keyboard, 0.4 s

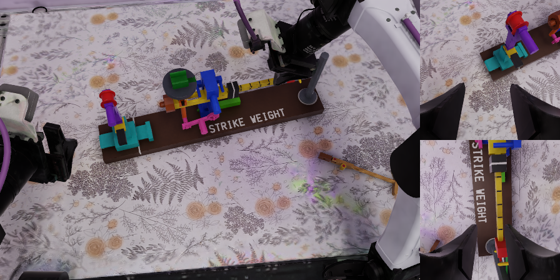R 117 616 428, -60 80 -3, -20 -12 97, 34. L -263 578 271, 18 43 88, 98 0 -20, 53. Camera 813, -1 91 42, 100 1 0

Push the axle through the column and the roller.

R> a19 f23 w16 k1 j3 x1
